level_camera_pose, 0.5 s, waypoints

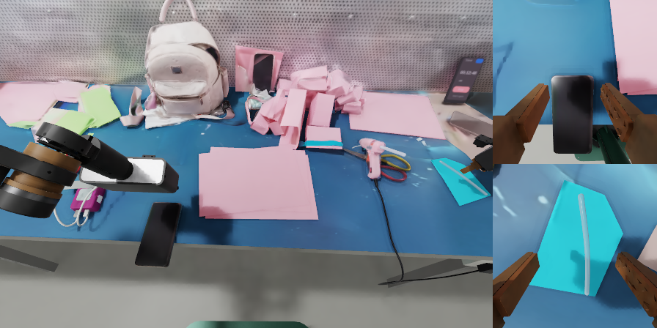R 607 520 354, -9 99 14, 88 1 48, 58. L -210 473 261, 0 95 30, 100 1 -4, 39. Base. Head 0 57. Camera 587, 0 82 57, 100 0 0
R652630339491599514588501548058 L447618315500595530600501496039 B500500500 E500500

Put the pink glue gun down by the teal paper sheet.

R612613357500600502600500506058 L447618315500595530600501496040 B500500501
